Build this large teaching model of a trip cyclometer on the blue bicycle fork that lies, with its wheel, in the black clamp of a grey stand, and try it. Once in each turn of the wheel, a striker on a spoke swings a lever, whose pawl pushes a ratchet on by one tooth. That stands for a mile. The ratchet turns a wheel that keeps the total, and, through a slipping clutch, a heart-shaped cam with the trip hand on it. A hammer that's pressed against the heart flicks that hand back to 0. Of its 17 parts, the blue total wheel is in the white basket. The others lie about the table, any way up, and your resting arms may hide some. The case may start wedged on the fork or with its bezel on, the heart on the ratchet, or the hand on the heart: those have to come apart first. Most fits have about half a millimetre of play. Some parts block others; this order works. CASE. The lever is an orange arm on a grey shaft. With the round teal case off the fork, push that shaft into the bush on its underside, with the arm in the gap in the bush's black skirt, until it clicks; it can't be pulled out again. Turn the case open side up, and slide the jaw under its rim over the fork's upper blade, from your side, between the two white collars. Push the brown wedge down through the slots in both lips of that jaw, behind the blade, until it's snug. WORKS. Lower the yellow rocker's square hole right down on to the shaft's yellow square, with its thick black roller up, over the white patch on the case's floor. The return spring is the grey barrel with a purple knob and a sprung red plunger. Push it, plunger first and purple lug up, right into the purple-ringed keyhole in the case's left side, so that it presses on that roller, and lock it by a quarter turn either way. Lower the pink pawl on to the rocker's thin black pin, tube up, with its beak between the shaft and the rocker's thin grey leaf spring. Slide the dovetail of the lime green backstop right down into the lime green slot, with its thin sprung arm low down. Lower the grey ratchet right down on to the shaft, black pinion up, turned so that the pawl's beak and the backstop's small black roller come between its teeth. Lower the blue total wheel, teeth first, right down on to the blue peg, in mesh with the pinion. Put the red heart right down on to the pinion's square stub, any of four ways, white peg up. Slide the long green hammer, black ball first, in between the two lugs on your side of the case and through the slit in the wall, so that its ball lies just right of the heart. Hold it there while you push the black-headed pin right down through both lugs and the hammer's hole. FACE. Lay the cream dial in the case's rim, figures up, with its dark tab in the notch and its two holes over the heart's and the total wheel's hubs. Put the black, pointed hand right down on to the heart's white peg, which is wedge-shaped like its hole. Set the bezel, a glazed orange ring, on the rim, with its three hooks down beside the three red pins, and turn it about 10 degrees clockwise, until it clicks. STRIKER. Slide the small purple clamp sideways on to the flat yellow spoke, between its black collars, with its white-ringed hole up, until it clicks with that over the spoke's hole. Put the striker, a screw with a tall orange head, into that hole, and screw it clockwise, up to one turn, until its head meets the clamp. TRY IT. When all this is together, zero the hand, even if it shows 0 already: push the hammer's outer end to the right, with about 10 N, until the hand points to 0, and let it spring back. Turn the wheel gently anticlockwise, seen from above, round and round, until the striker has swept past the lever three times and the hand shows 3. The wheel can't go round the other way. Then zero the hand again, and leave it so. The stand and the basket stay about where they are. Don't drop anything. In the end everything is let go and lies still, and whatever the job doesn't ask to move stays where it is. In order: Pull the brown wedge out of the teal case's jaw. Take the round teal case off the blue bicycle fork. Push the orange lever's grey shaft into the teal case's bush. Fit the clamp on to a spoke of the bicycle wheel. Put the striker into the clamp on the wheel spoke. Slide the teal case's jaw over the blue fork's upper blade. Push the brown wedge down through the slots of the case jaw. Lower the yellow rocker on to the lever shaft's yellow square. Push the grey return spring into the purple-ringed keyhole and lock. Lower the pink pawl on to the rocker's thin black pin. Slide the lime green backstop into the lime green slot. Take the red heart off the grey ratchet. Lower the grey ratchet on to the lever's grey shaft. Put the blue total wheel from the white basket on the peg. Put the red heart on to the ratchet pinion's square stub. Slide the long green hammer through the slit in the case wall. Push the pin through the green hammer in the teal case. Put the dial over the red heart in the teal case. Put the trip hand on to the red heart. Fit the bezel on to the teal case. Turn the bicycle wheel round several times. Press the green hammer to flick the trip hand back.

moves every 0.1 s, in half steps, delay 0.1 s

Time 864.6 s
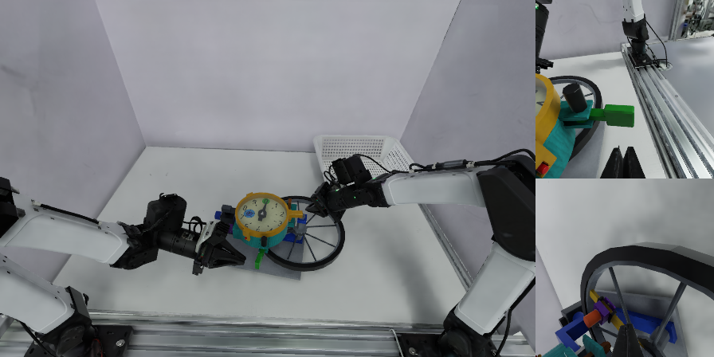C541 R532643382444573538562568462000 L490630330595526483480508402000

R539492412492498499500
R531488407494498500500
R521486405
R514488413
